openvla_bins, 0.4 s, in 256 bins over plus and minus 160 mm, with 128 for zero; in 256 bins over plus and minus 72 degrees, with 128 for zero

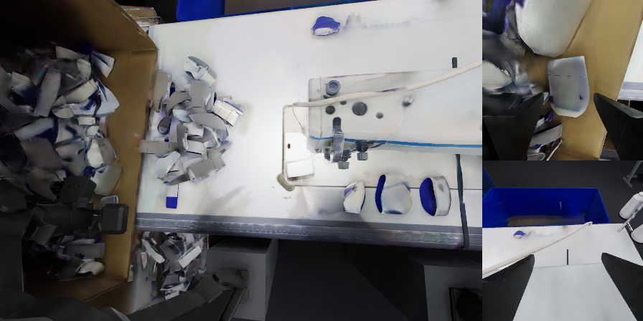R 392 -122 232, 13 -67 73, 99 1 -17, 86. L -328 133 591, 7 17 98, 100 1 -7, 64. Camera 588, -18 -16 -97

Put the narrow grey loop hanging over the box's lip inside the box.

128 128 128 128 128 128 255 135 107 96 129 132 144 174
